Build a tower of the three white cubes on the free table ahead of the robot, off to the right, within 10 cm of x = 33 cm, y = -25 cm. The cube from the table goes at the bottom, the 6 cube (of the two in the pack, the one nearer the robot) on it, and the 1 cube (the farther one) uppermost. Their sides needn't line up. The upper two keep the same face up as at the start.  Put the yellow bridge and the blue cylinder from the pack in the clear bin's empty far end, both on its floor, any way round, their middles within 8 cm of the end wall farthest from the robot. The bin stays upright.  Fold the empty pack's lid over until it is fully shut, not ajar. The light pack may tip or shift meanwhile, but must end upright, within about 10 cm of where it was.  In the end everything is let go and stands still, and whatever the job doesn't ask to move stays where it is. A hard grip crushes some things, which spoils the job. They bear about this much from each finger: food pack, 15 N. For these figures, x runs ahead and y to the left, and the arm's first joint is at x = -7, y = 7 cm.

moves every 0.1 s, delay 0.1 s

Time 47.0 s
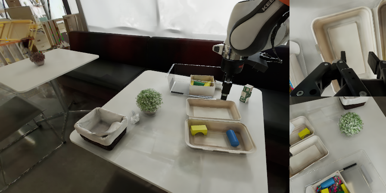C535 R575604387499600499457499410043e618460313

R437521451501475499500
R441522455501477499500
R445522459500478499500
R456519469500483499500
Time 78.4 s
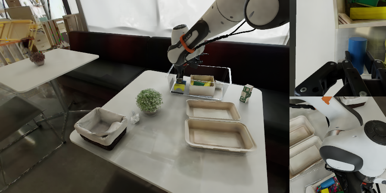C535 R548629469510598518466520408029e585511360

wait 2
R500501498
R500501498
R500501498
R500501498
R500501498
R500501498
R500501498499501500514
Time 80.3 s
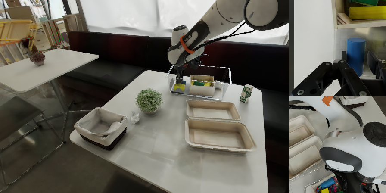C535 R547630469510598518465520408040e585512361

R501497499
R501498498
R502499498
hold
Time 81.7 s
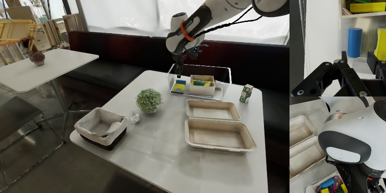C535 R544612468509598517465519408040e586502356

R506429446500514500460
R516459427499524501463
R523486414498531502473
R529509406498536503484
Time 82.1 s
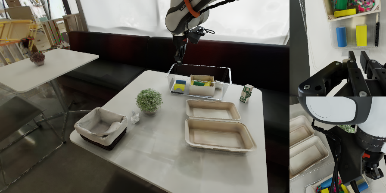C535 R544592455509599514451517415011e589487345

R531521405499538504494
R530524407501539505500
R529524408501540506500
R527521408501540506500
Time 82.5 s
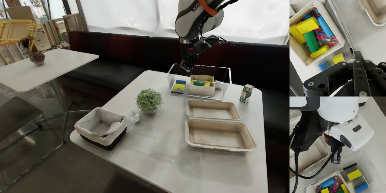C535 R551598429511599506421512439000e594475333

R526520409501540507500
R525518410502540508500
R524518411502540508500
R522516416502538508500
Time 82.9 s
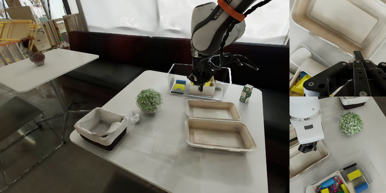C535 R558606403509600501403509476000e601467323

R520514422502536508500
R515510438502529507500
R511506452502523506500
R505501473502515505500
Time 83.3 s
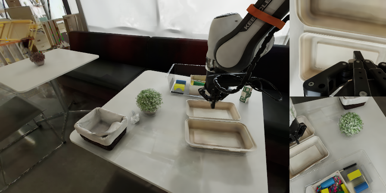C535 R565612380505600498401505510000e609463316

R500497488503509504500
R497495498503504504500
R496496502503502503500
R495496503503501503500
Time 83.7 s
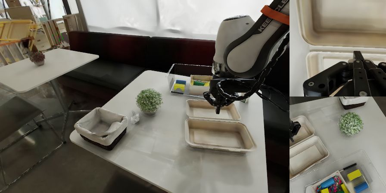C535 R567612375503600497402503519000e613461314

R495497504503501503500
R496498503502501502500
R498498501
hold
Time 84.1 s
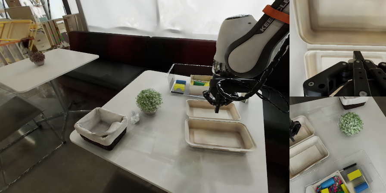C535 R566612375501600499402501520000e613461313

hold
hold
hold
hold
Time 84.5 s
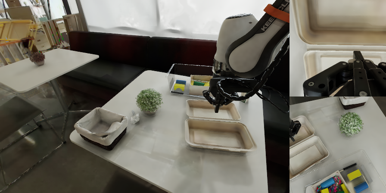C535 R566611375500600499402500520000e613461313

hold
R499509501
R498518501500501500500
R498528501
R499537502
R499533503500498498500
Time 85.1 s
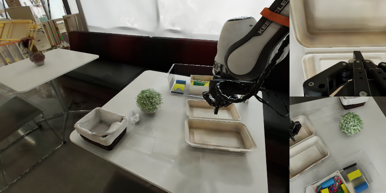C535 R565614375498600500403498523000e611462314

R500532507500497498500
R499528510500497498500
R499525513500496498500
R499522513500496498500
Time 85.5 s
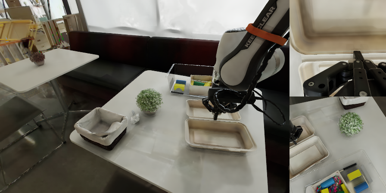C535 R566621375499600500403499524000e604464318

R499520513500496499500
R499518512500497499500
R500517511499497499500
R500517511499497499500
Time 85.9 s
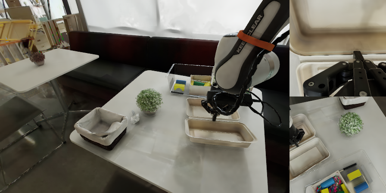C535 R566624377499600501403499524000e600466320

R500518511499497499500
R500518511499497499500
R499516509499497499500
R499514507499496499500
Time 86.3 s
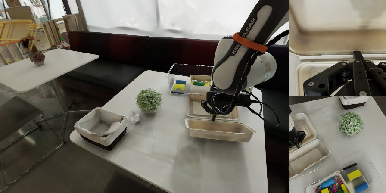C535 R566626379499600501403499524000e599468322

R499512505499496499500
R498511505499497499500
R498510504499497499500
R498510504499497499500
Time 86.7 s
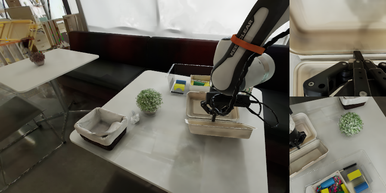C535 R566627379500600501403500523000e598468323

R499509504
R499507503
R500504503
hold
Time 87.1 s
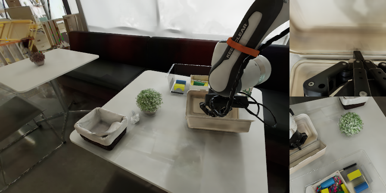C535 R566629380501600500402501521000e596470325

hold
R500497499
R500497499
R500497498
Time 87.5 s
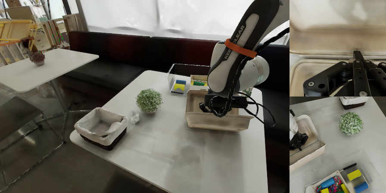C535 R566630381501600500402501521000e595471326

R500497498
R500497498
R500497498
R500497498
R500497498
R500497498
R501498498
R501499498
R501499498
hold
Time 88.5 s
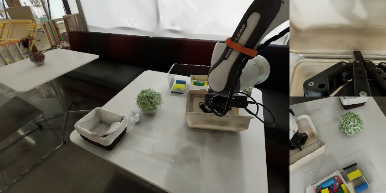C535 R566629380500600500402500521000e596470325

hold
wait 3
R500481496
R500460493
R499438487
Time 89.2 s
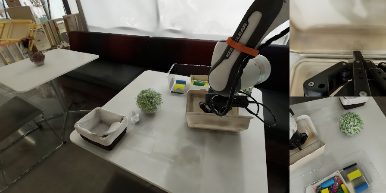C535 R566628380500600500402500521000e598469324

R497422481
R498423476
R500430473
R502456468
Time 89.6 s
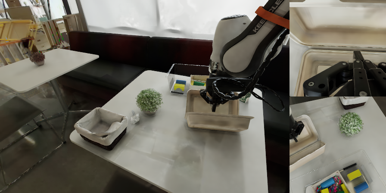C535 R563609377501600500402501520000e613462313

R503480464
R500508457
R497526452
R493537455
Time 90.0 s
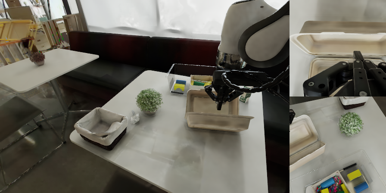C535 R563602366499600498402499520000e625459306

R491543461
R490545468
R490547472
R489547477
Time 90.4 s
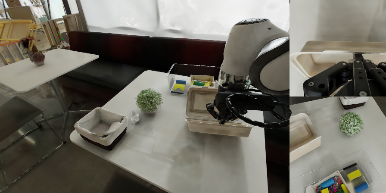C535 R562612352499600499402499519000e620459307

R489548480
R490543486
R491538492
R493517498
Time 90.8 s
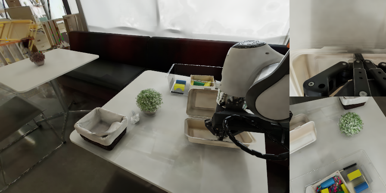C535 R560623345499600499402500522000e607462310

R492497504
R492469508
R493448508
R496424507
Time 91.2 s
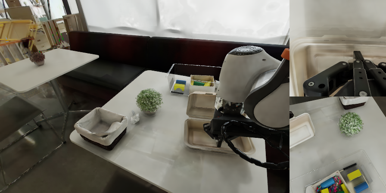C535 R558624345501600500402501520000e606462309

R498406506
R500399507
R503398510
R505411518502502501500
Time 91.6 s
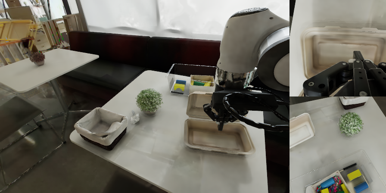C535 R556601345501600498402501519000e631459302

R506425525503502500500
R507450542503501499500
R508469556503500497500
R512490574502499496500
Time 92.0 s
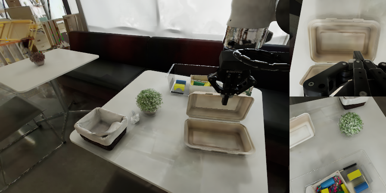C535 R557579351496600498402497521000e649462294

R516505588502499495500
R519518586501499494500
R519527580502499494500
R514538561502499495500
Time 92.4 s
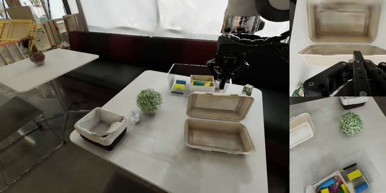C535 R561578369496600498402496521000e644460298

R511546543502499495500
R506538527502499496500
R503527517501499497500
R501515513
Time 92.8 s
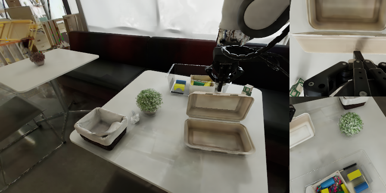C535 R565589379499600499402499521000e633459304

R500506511
R500503511
R500502511
R500502511
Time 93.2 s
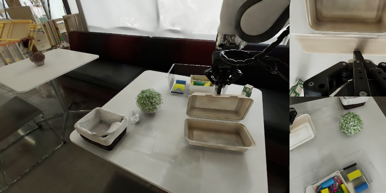C535 R565591379500600499402500521000e630459306

R500502511
R500502511
R500502509
R500502506
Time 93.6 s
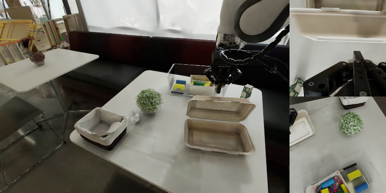C535 R565591381499600499402499520000e630459306

R500502503
hold
hold
hold
